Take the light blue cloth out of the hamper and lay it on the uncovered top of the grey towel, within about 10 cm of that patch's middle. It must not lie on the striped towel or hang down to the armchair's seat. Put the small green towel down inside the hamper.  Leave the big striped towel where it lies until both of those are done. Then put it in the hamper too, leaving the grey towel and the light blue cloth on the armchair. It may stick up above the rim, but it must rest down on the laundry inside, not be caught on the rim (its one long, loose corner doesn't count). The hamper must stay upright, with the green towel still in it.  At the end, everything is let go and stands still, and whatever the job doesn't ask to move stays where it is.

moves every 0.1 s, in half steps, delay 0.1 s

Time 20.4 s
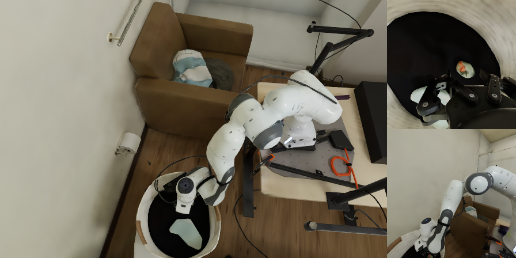C563 R497843318500600500584500554078e558689359

R504496495
R504496498
R504498501
R503498502
R503498502
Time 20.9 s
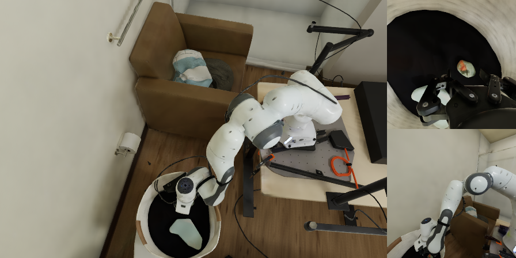C563 R497842317500600500584500554078e558689359

R503498502
R503498502
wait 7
R502478501
R502458501
R504424495500500500509
R507398490500500500509
R515402469498494499510
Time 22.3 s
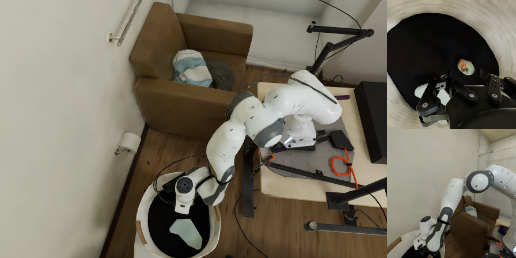C563 R496837316500600500584500554083e559686360

R522416449498488496500
R532452409495480494500
R534482379493474492500
R532504358491472491500
R523518346492472494500
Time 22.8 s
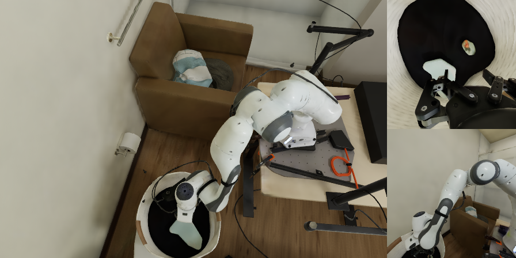C563 R501824302504600496578499563089e562679359

R512528358494474495500
R504534372495478496500
R498534402496482499500
R493532425496488499500
R489528455497492500500
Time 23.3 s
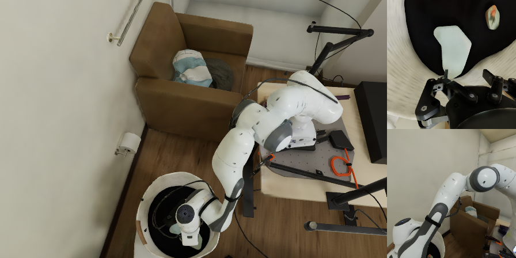C563 R506824279510599492568499574089e563687353

R487524473
R487520483
R492518487
R494516488
R497514488
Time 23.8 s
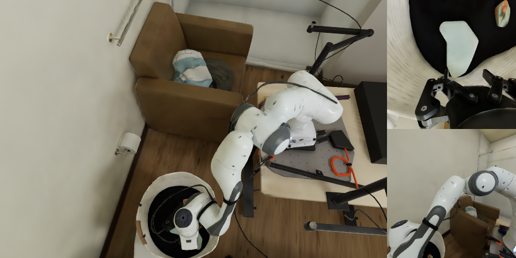C563 R505826276510599492566500575089e562691352

R499510492
R499506494
hold
R498498503
R496498505
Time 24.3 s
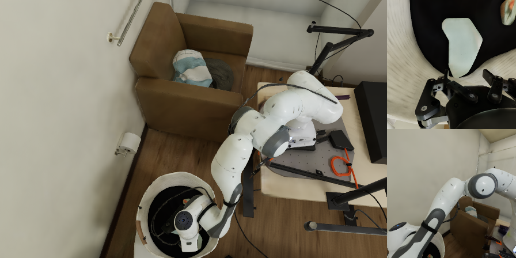C563 R505828274510599491565500576089e562694351

R498498506
R499498504
R502498504
R503498502
R503498502
R503498502
R502496501
R502496501
R504516498500504500500
R508536493500506500500
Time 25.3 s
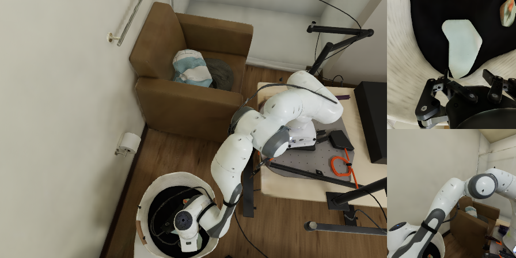C563 R504828274509599492566500575089e563695351

R509556487500508500500
R509572481500508500500
R501576478497506500500
R494574478496504502500
R491570479495504504500
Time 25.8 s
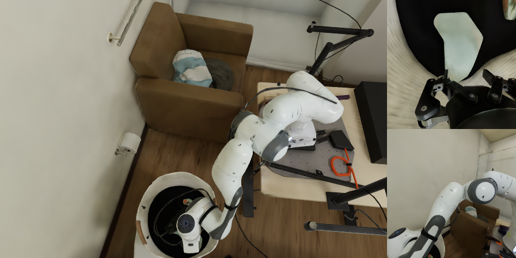C563 R508836274511599494568497574089e563699349

R488568479495504504500
R488562479494504505500
R490562480495502504500
R493554485495502504500
R495548489
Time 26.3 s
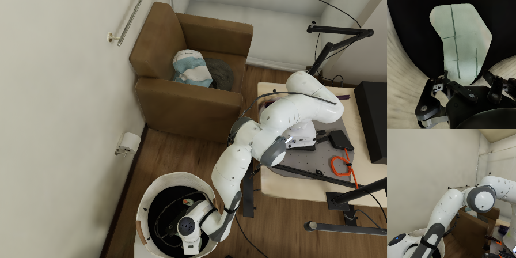C563 R507843272510599494568498573089e564707347

R499546494
R501544498
R504542501
R506542502
R505542504
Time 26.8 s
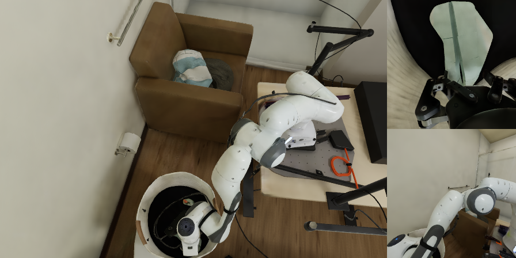C563 R506843271509599493568499573089e564709347

R505540504
R508538506
R506526505
R510522510
R512520511
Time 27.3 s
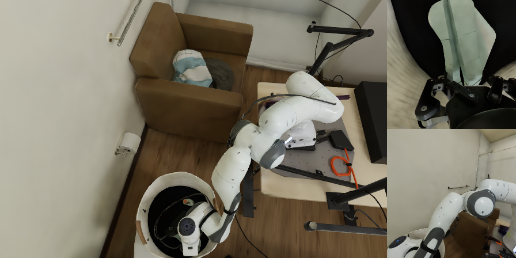C563 R505846270507599491569502572089e564712347

R512520514
R512518514
R505504506
R505502506
R505502506
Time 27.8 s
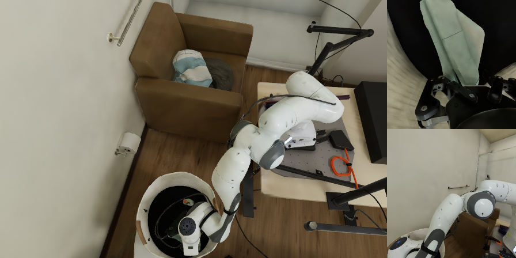C563 R506848270508599491569501572089e564713347

R505502506
R505502506
R505502506
R505502506
R505502506
R505502506
R505502506
R505502506501500498460
R505502506501500498460
R505502506501500498460
R502504504500500500460
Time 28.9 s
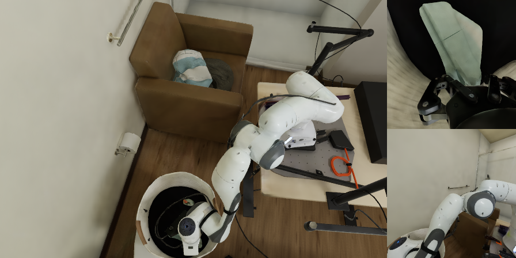C563 R506848271509599492569500573070e564712347

R502506504500500500460
R504500505498500499460
R504502505498500499460
R504502505498500499460
R504502505498500499460
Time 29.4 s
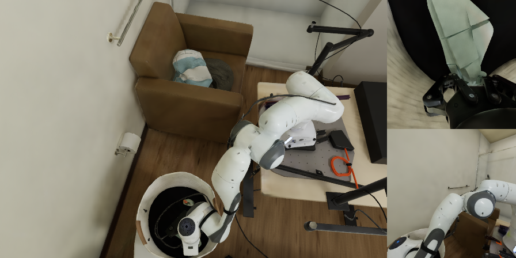C563 R506848271509599492569500573047e564712347

R504502505
R505502504
R505502504
R504500505
R505500504
R504500505
R502500504
R503500502
R503500502
R502500504
R502500504
R503500502
R503500502
R503500502
R502500504
R502500504
R503500502
R502486504
R501474506
R500458507
R499444509
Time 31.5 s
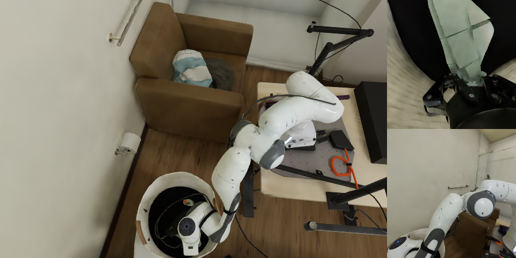C563 R506847271509599492569500573047e564711347

R496422509
R489400505
R487378501
R487366501
R490358507
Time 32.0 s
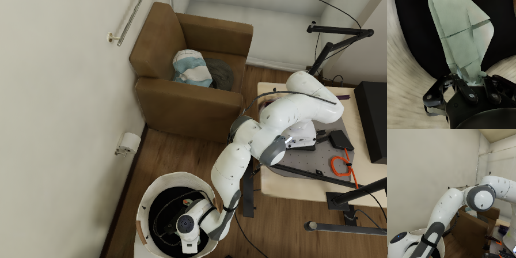C563 R504838273508599492569500572047e563703349

R491356516
R491352523
R488348526
R489346529
R489346529
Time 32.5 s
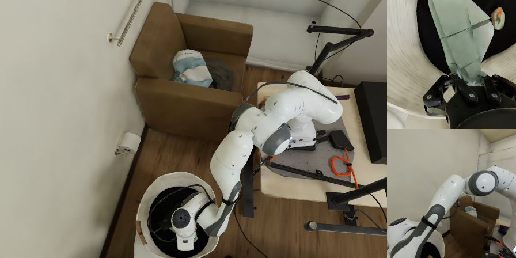C563 R500819277508599492570500571047e563688353

R492352529
R494358525
R499380519
R503400512
R509426504
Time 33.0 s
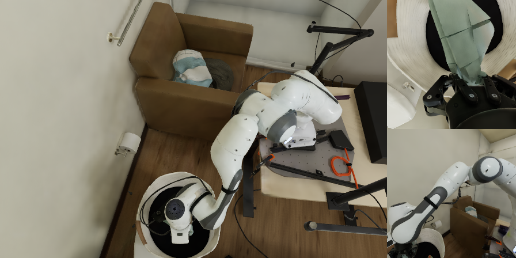C563 R496801282508599493570499571047e564676358

R511444498
R512456494495496496490
R510460493495496496490
R509458491495498496490
R507458490494498498490
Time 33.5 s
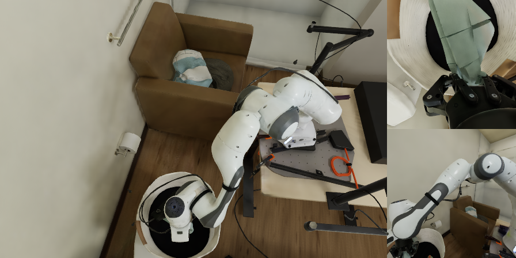C563 R497799283508599494570499572047e565673359

R506460492
R505470496
R504484501
hold
R502506501
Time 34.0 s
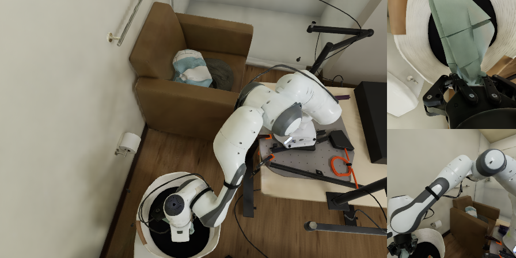C563 R497793282509599491569500572046e566670360

R498508499
R497506498
R494504495
R494504495
R494504495
R494504495
R494504495
R494504495
R490492510
R488480526499504502490
R481458560499508502490
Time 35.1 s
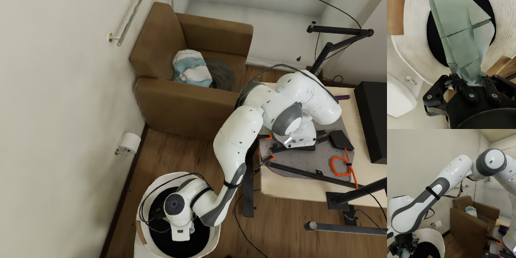C563 R497794283509599492569499572046e566668362

R479434589499512502490
R484420620499514502490
R492414640499514502490
R501420652499516502490
R507430656500516503490
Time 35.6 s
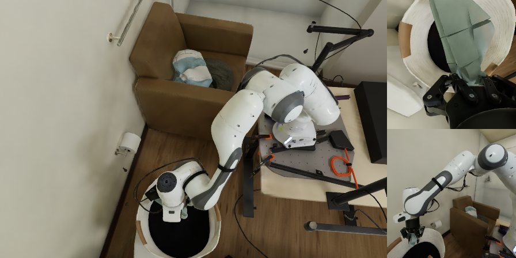C563 R490784300508599489575501566046e567661370

R512444670499518504490
R515456682499522504490
R517468693499524504490
R518476702499524504490
R518480702499522504490
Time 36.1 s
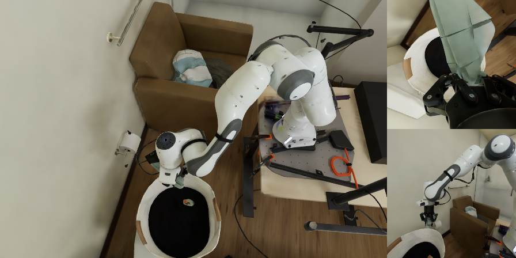C563 R487776335505599487584503554046e574648385

R518480699499522504490
R520482696499520504490
R523482693499520504490
R528486689499520504490
R529488687499520504490
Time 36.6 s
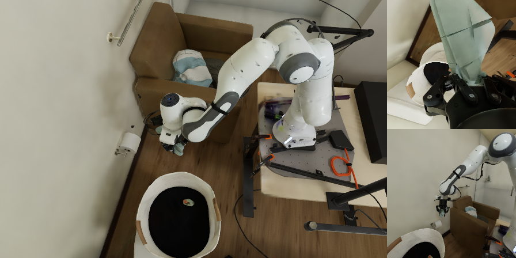C563 R486775374502599484591504541046e580642397

R533490685499522504490
R536490685499522504490
R540492683499522504490
R544494681499522504490
R548496679499522504490
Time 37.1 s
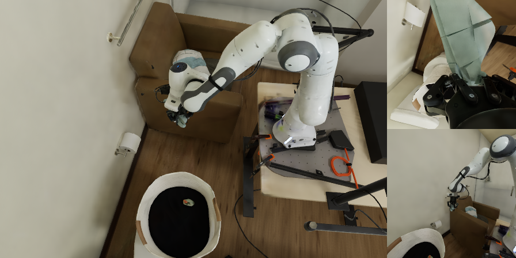C563 R490776407499599483596506529046e584640406

R549498677499522504490
R550498675499522504490
R547500676500520503490
R548504674499520502490
R547510673498522503490
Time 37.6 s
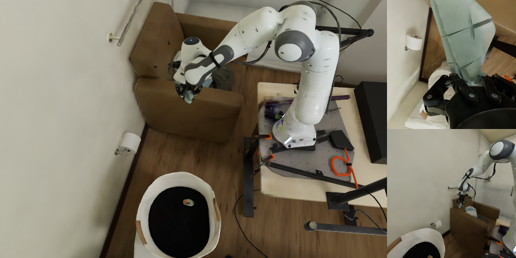C563 R500776447494598484599508513046e587640416

R548516671496522502490
R551522671494522501490
R556528670494520501490
R560530668493520500490
R566534664493520500490
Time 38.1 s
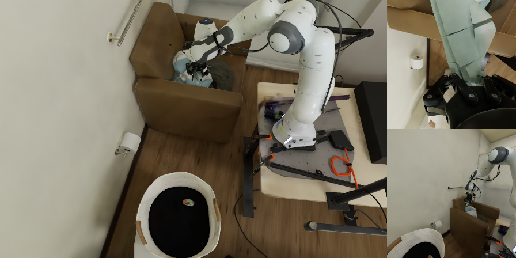C563 R512780481489598485599511498045e588644428

R570538662493520500490
R575542659493520500490
R579546657493520500490
R580550655494520501490
R583552655493520502490e520572599
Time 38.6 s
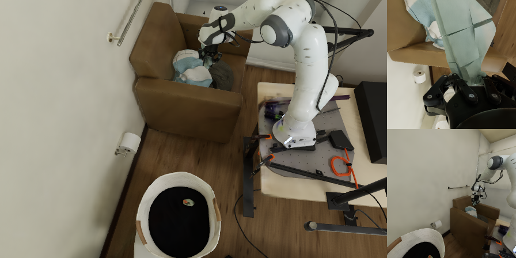C563 R529788513486598485598511483045e589652443

R581566651493522502490e524584602
R579578647492524504490
R570600635492518501490
R559618623493512502490
R542638602494504501490
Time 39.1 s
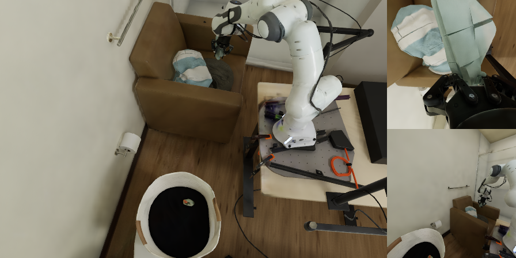C563 R546800537483598486595512470045e593665458

R531654590e527662589
R520658571e529666576
R518660563
R516640556
R511622550
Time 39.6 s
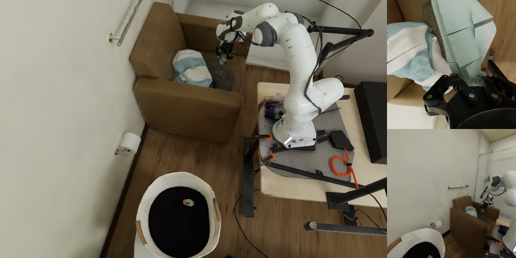C563 R555827550482597483594512467045e597690471

R503590540
R501566533e522594514
R499536524e522562511
R499514519
R502502514
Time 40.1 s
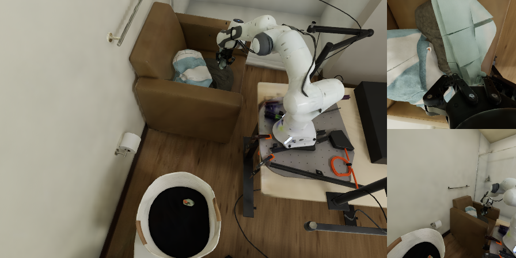C563 R556843555481597484594514469045e600707475

R501498508
hold
R501500498496500495490
hold
hold
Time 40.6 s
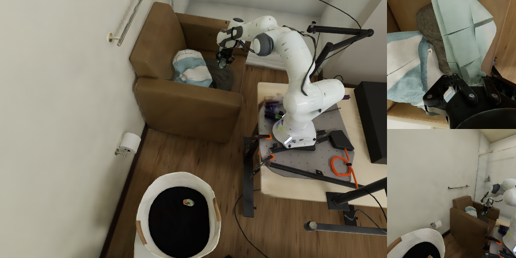C563 R556842556482597484594512469045e601709475

hold
hold
hold
hold
hold
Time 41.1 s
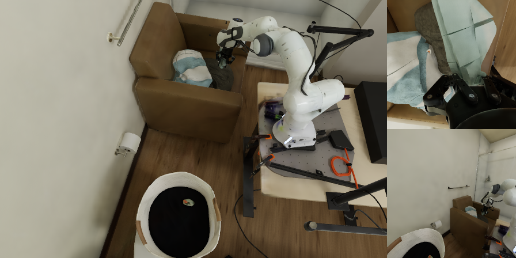C563 R556843556482597483594512468045e601711475

R498516496
R498534493497500500490
R498558489493500502490
R497578488493500502490
R493576492495500504490
R492570497
R489558502
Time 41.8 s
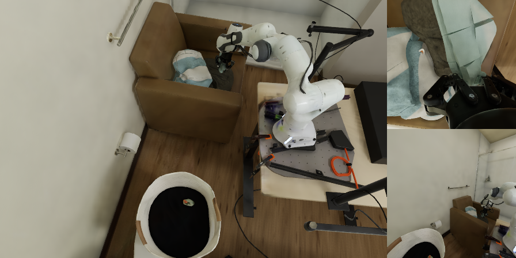C563 R556853552482596479594511468045e601720475

R488548503e507580483
R486540502e507572483
R486536502
R490524503502502501540
R492514504500502500540
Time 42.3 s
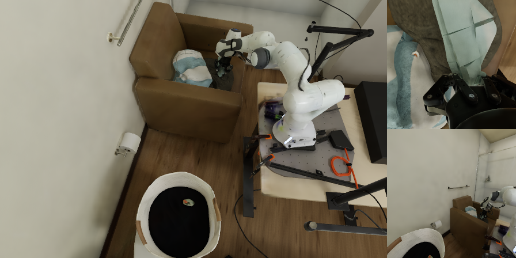C563 R555861551481596479594511468045e602731472

R492506504500500500540e497526490
R492502504502498501536
R492502504502498501526
R493502500502498501516
R494502498500498500506
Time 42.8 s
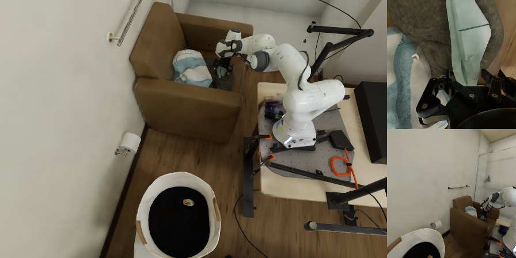C563 R554862552481596479594511467089e603735471

R495502496
R497502498
hold
hold
hold
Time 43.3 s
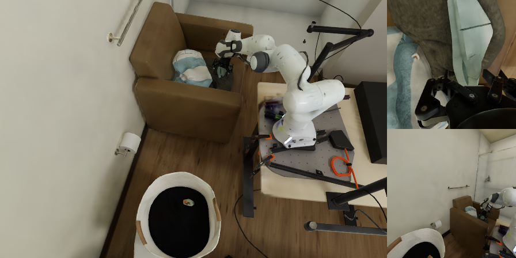C563 R554863552481596479594512467089e603736471

hold
hold
hold
hold
hold
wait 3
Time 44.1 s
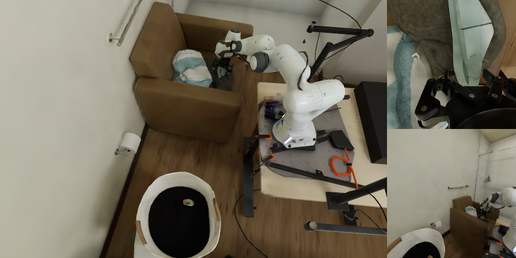C563 R554863552481596479594511468089e602736471

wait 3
R502480504
R506462509
R514428515
R518400516
R517382510499510502500
R516374499498518499500
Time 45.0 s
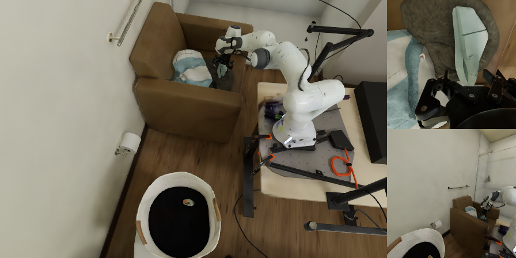C563 R554855556482596480594511468089e602729473

R501358481500540497500
R488344466501560496500
R475336449501574491500
R473332438503580490500
R463354428503580490500e469300445
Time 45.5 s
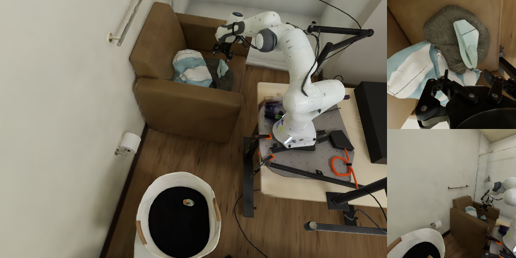C563 R550830559479597488583511445089e601702475

R456378425504580488500e458334435
R437418420504582488500
R420446419505584489500
R403478422507582490500
R393498426509580491500
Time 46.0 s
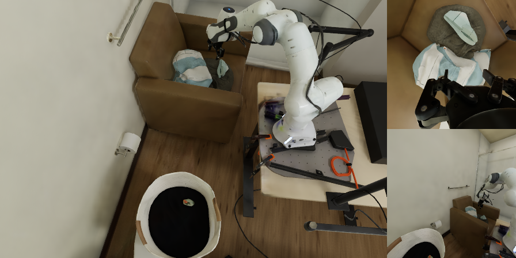C563 R535812550484599500549508413089e591681465

R403510439508570493500
R417514451508562496500
R444514471507550498500
R464514488507540500500
R483512503505528504500
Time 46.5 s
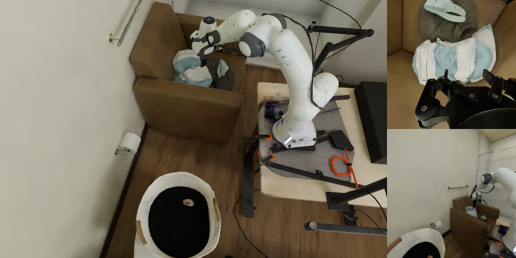C563 R516813538491599508516509402089e575680454

R495508511504518505500
R502506514504514505500
R503506512502510504500
R500506510502510504500
R498506506502508504500
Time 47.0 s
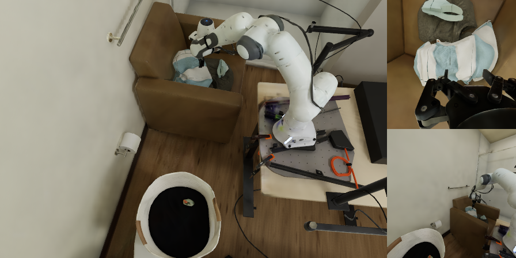C563 R515814538493599509510510401089e573682452

R499506504502508504500
R499504502
hold
hold
hold
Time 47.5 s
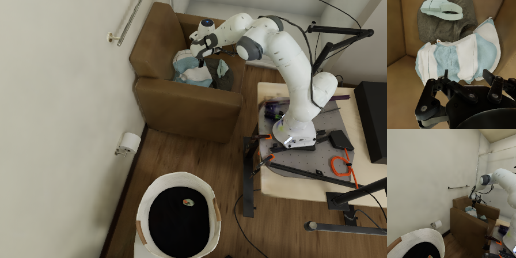C563 R514815539491599510506511401089e572683453

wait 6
R500518500
R499538502
R498562503
R492580507
R487578511
R482572514
